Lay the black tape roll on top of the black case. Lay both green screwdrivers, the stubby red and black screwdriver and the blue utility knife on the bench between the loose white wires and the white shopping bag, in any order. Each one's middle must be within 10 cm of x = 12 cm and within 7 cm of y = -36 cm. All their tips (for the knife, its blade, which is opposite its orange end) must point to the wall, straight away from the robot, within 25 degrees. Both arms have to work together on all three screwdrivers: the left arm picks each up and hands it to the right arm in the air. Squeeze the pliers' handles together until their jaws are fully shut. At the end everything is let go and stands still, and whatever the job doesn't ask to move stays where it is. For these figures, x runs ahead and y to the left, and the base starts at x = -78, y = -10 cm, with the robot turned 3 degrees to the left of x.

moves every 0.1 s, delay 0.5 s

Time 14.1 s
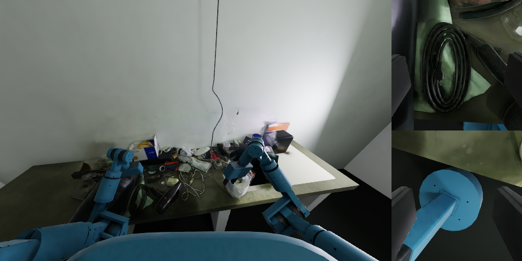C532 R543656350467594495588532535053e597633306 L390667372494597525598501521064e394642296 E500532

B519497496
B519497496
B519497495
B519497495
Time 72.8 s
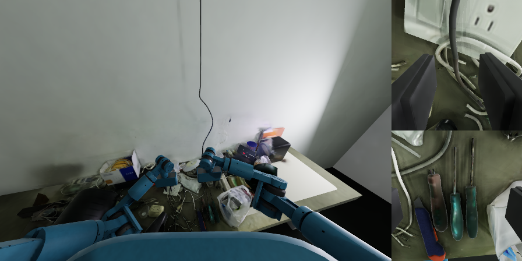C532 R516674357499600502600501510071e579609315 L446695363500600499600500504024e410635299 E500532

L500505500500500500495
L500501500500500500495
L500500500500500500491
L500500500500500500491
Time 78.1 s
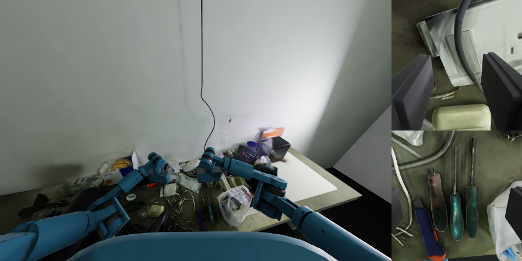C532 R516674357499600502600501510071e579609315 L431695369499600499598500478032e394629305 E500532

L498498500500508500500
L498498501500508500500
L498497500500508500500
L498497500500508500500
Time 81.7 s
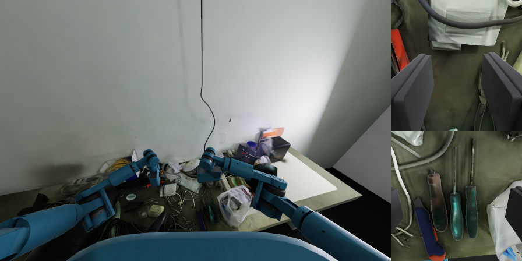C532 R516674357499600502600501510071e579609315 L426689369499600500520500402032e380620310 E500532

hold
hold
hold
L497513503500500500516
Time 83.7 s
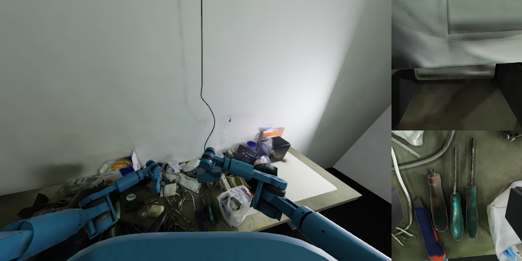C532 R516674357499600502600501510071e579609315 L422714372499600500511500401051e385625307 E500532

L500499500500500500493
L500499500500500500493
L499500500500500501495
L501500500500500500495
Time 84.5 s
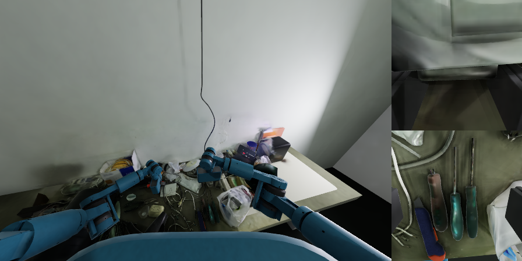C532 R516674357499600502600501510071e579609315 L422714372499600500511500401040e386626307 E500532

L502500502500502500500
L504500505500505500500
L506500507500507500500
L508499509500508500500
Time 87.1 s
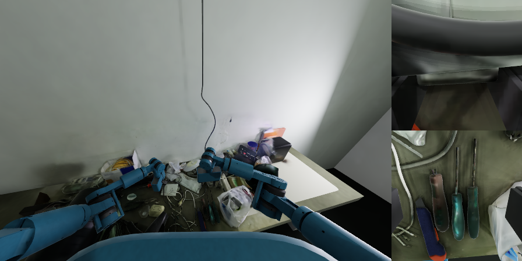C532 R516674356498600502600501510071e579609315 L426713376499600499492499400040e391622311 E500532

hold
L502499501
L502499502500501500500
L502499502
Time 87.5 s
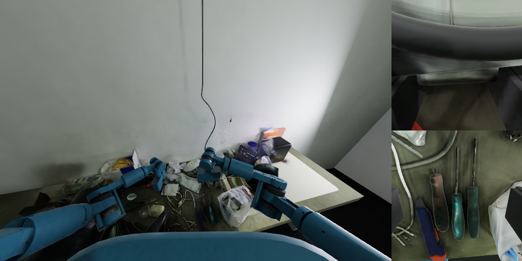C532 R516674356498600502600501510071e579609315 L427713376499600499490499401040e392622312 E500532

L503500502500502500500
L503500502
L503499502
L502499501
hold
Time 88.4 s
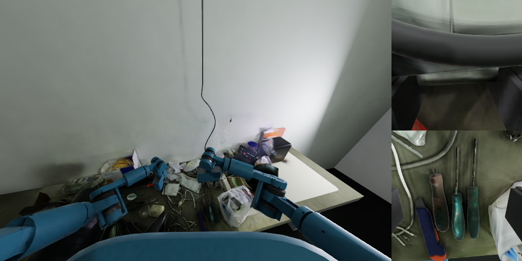C532 R516674356498600502600501510071e579609315 L428713377499600499487499401040e394621313 E500532

L500501500500501500514
L500500500500501500511
hold
hold
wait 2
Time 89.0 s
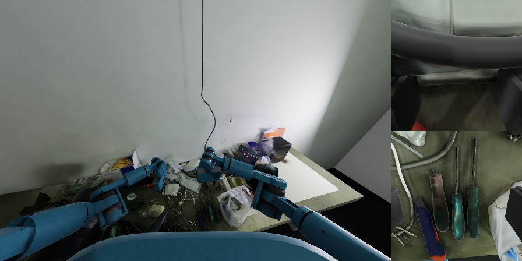C532 R516674356498600502600501510071e579609315 L429714378499600499487499401047e395621313 E500532

L499489500
L499478500
L498468501
L498462500501499500500
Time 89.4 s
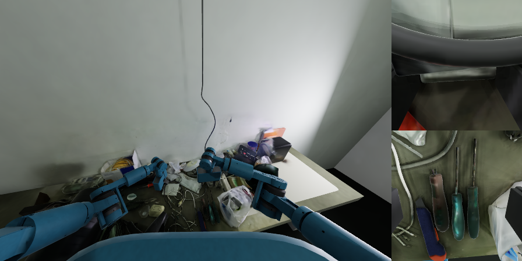C532 R516674356498600502600501510071e579609315 L428714378499600499487499401051e394620313 E500532

L507467495501490500500e496503497
L516472489500483500500e505508494
L524480483500479499500
L528486480501474499500
L531489477500473500500
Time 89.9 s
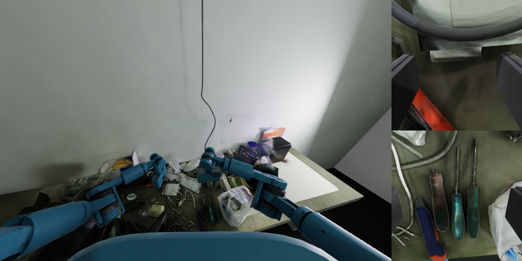C532 R516674356498600502600501510071e579609315 L429701377499600500487500401051e391620313 E500532

L532489478500474500500
L532493477500473499500
L532497476500473499500
L533503475500474500500
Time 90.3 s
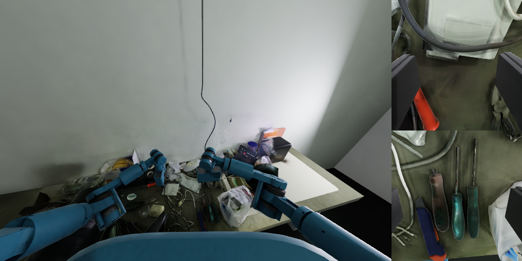C532 R516674356498600502600501510071e579609315 L437691371499600500522500402051e394623310 E500532

L534508474500475500500
L530510476500478499495
L526510479500480499495
L521508483500484500500e509505492
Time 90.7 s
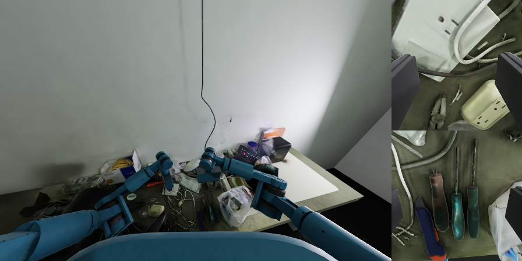C532 R516674356498600502600501510071e579609315 L450688361499600500561500420051e404630304 E500532

L518507486500488500500e503502497
L507503494500495500500
L501501498
hold
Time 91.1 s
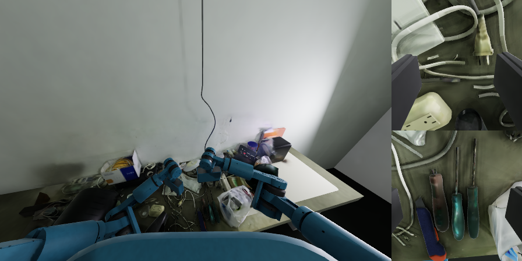C532 R516674356498600502600501510071e579609315 L462692351499600500585501447048e415636297 E500532

hold
hold
hold
L499514499500500500495
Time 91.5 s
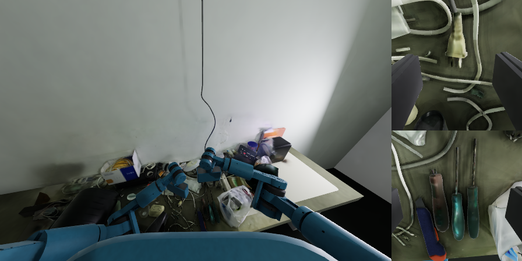C532 R516674356498600502600501510071e579609315 L466694348499600500590501457047e417638295 E500532

L499529499500501500495
L498531498500501500493
L498529498500501500493e492502499
L499523498499501501493e494499502
L497518500499500501493
L500512501500500500493
L500509499500500500495
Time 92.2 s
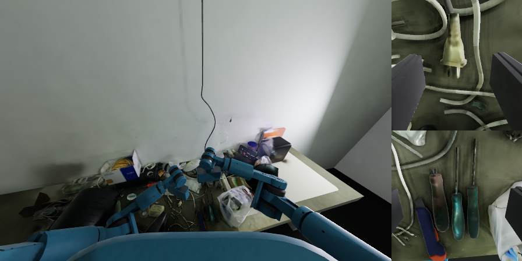C532 R516674356498600502600501510071e579609315 L467703348500600500590500456041e416639294 E500532

L500505499500500500493
L499501500500500500493
L500500500500500500493
L500500500500500500493
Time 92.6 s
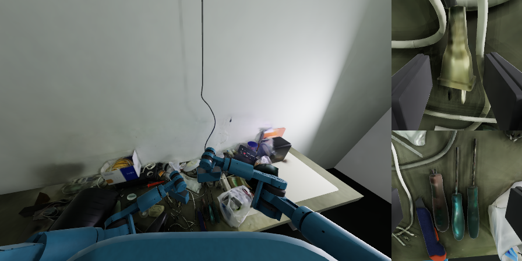C532 R516674356498600502600501510071e579609315 L466711348499600500590501455032e414639293 E500532

L500499500500500500495
L500499500500500500495
L500500500500500500507
hold
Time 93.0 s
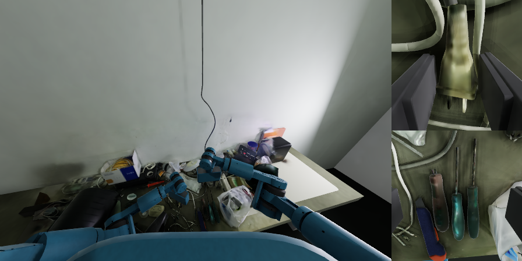C532 R516674356498600502600501510071e579609315 L466713347499600500590500456027e414640293 E500532

hold
hold
L500498499
L500496499
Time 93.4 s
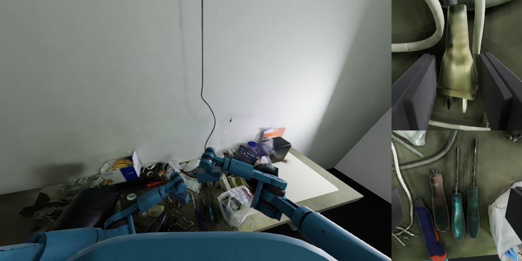C532 R516674356498600502600501510071e579609315 L466713347499600500590500456027e414640293 E500532

L500497497
L500499495
L500500493
L499501493
L499501495
L500501495
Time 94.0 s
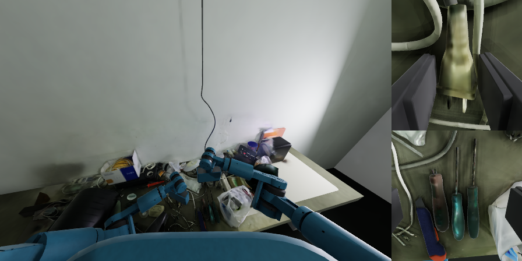C532 R516674356498600502600501510071e579609315 L466712347500600500589500455027e414640292 E500532

L500501497500500500514
L499500499500500500508
hold
hold
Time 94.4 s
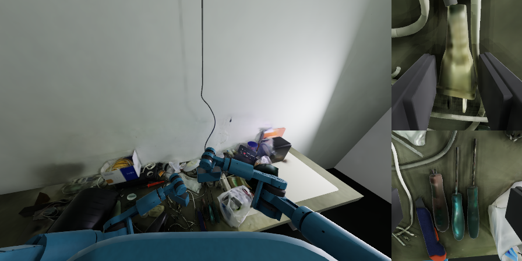C532 R516674356498600502600501510071e579609315 L466712344500600500589500455027e413641291 E500532

hold
hold
hold
hold
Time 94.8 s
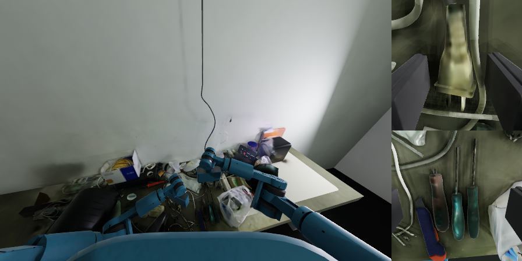C532 R516674356498600502600501510071e579609315 L466712343500600500589500455035e413642290 E500532

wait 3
L501488500
L500476500
L501473499500497500500
L503472498500493500500
L505483494500484500500
L507493490501476499500
L508497486500474499495
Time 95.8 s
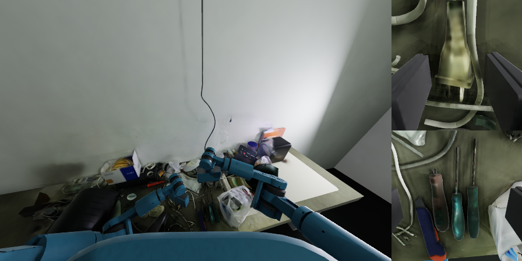C532 R516674356498600502600501510071e579609315 L466708343499600499589500455035e414642290 E500532

L508498486500473500495e509505489
L509498486500473500494e507504491
L508497486500474500495
L508497487500473499495
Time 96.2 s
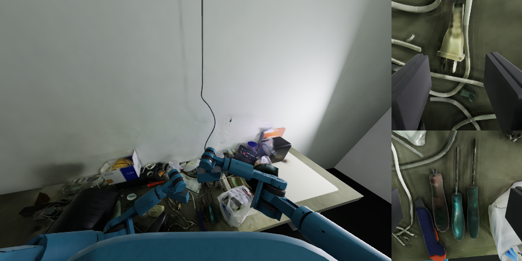C532 R516674356498600502600501510071e579609315 L467700341499600500598501478035e416642289 E500532

L508498487500473499500
L507498487499476500500e504502494
L507498488499479500500e498501499
L504498492500483500500
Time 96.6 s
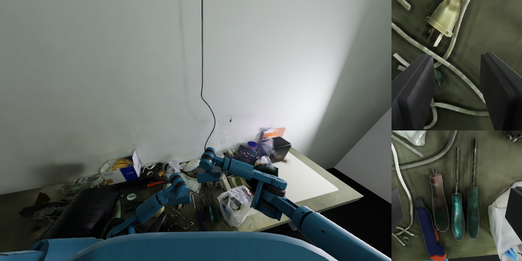C532 R516674356498600502600501510071e579609315 L470699335499600500598501520029e421645283 E500532

L504498493500486500500
L503499496500493500500e498500500
L502500499e494499504
hold
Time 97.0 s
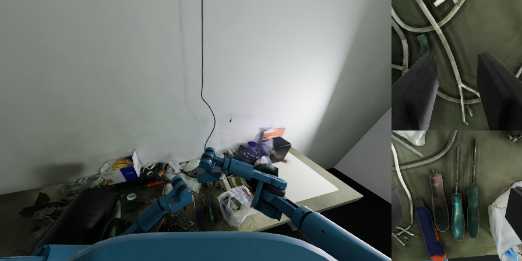C532 R516674356498600502600501510071e579609315 L473698329500600499583501556026e426647277 E500532

hold
hold
L499511499500498500495
L498523497500496500495
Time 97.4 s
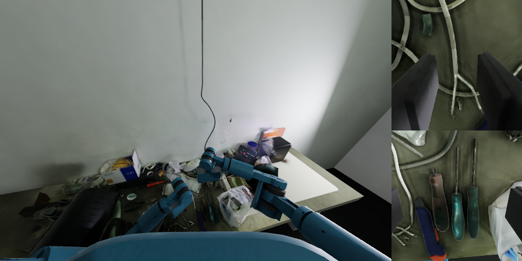C532 R516674356498600502600501510071e579609315 L474698327500600499575501566026e426647276 E500532

L497525497500496500494
L498523498e486502502
L498518498e485500506
L498513500
L500511500
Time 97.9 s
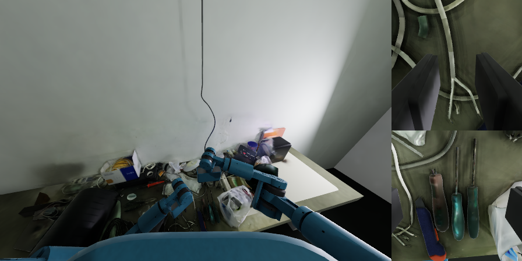C532 R516674356498600502600501510071e579609315 L474703327500600499573500568022e425648276 E500532

L500508500
L500504500500500500495
L499501500500500500495e496499503
L500500500500500500493e497499504
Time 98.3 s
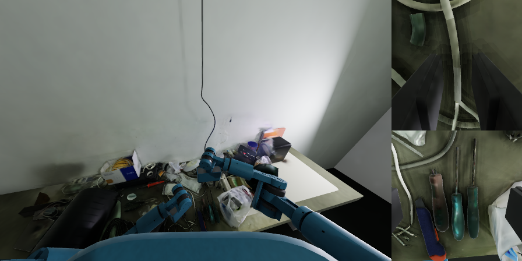C532 R516674356498600502600501510072e579609315 L473711326500600499572500570019e421649275 E500532

L500499500500500500494
L500499500500500500495
L500500500500500500495
L500499500500500500495
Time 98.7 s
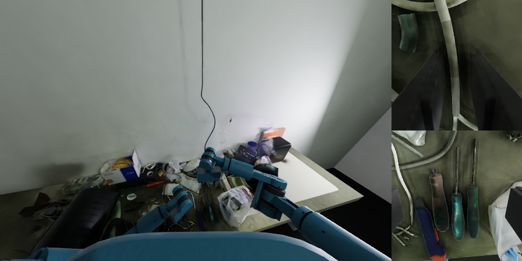C532 R516674356498600502600501510071e579609315 L473713326500600499572500570015e420649275 E500532

hold
hold
hold
hold
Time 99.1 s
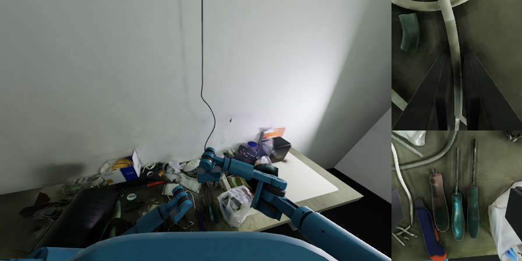C532 R516674356498600502600501510071e579609315 L473713326500600499572500570005e420649276 E500532

L500500500500500500507
hold
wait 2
L500498500
L499496500
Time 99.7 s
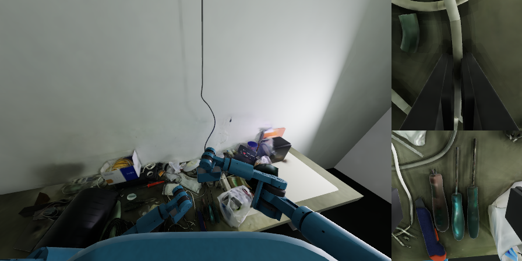C532 R516674356498600502600501510071e579609315 L473713326500600499572500570004e420649276 E500532

L496497501
L494498501
L493499502
L494500502
L494501501
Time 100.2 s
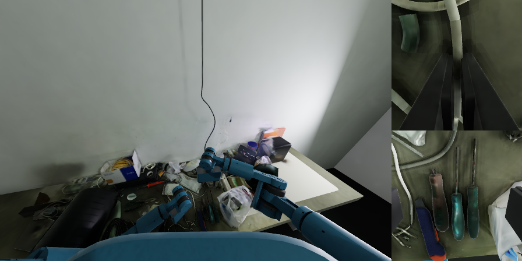C532 R516674356498600502600501510071e579609315 L473713326500600499572500570004e419649276 E500532

L495501501e492499504
L497501501500500500514e494498504
L499500501500500500511
hold
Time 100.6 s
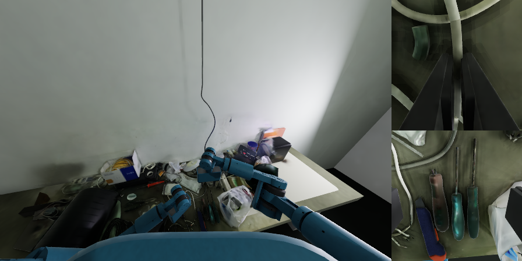C532 R516674356498600502600501510072e579609315 L470712327500600499572500570004e418649276 E500532

hold
hold
hold
hold
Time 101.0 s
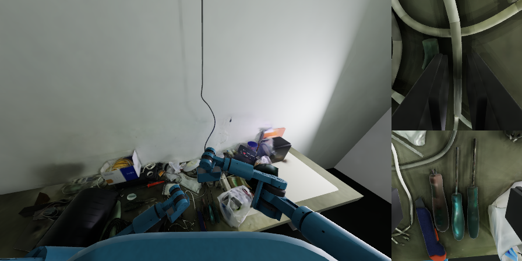C532 R516674356498600502600501510071e579609315 L469713327500600499572501570016e416649277 E500532

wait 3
L500486500500500500504
L500473500
L500463501500500500509
L498456501500500500507
L488455504501503500512
L479458507501506499509
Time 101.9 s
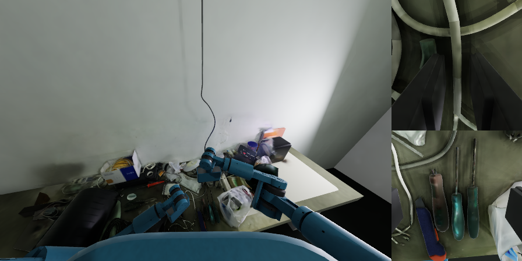C532 R516674356498600502600501510071e579609315 L468711327500600499572501570017e416649278 E500532

L462470509500509500512
L449480512501512500509
L441486513501513500512
L437488514500513500509
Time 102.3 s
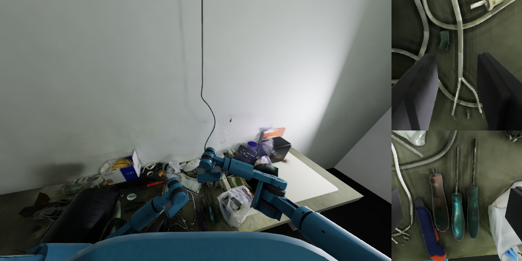C532 R516674356498600502600501510071e579609315 L466693327500600499573501568032e415647281 E500532

L435489514500513501512
L435490514501513501509
L442491513501512500510
L447491511500511501507e461488498
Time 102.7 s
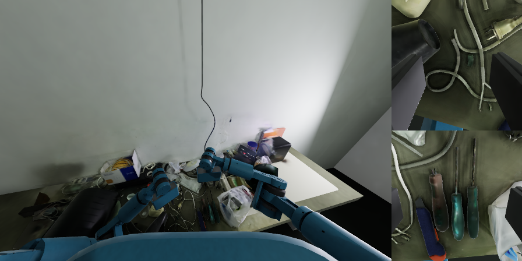C532 R516674356498600502600501510071e579609315 L447683332500600499584500554049e401644286 E500532

L457492509500509501507e471490497
L465494507500507500505
L481497503500503500500
L494499502
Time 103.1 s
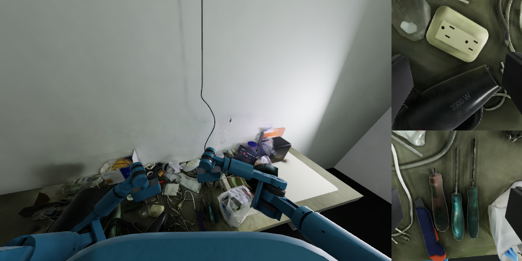C532 R516674356498600502600501510071e579609315 L420679337500600499594500535065e380640288 E500532

hold
hold
hold
hold
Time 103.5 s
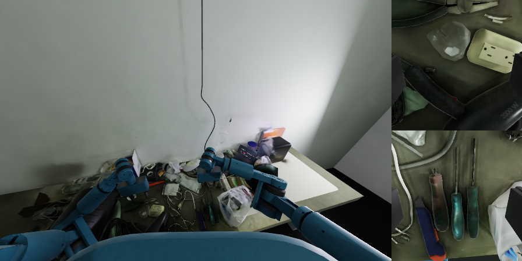C532 R516674356498600502600501510071e579609315 L405676340499600499597501525071e368636288 E500532

hold
hold
hold
hold
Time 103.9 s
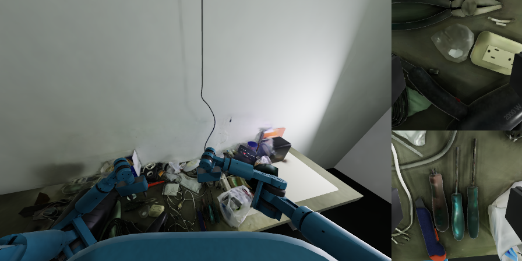C532 R516674356498600502600501510071e579609315 L405676340499600499597501525071e367636288 E500532

hold
hold
hold
hold
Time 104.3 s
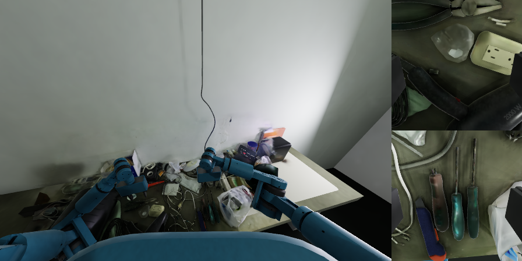C532 R516674356498600502600501510071e579609315 L405676340499600499597501525071e367636288 E500532

hold
hold
hold
hold
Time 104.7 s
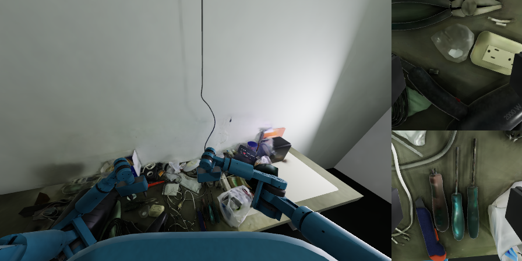C532 R516674356498600502600501510071e579609315 L405676340499600499597501525071e367636288 E500532

done
